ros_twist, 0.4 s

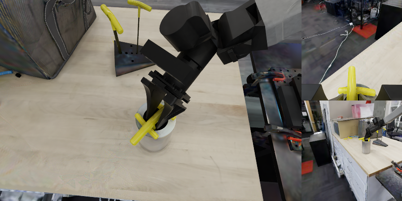R 481 124 182, 55 68 -48, 75 -66 -8, 30. Camera 483 277 574, 3 -46 -89, -100 -7 1

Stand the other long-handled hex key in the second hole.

twist: {linear: {x: -0.002, y: -0.001, z: -0.005}, angular: {x: -0.01, y: 0.00, z: 0.00}}
gripper: {position: 0.000}
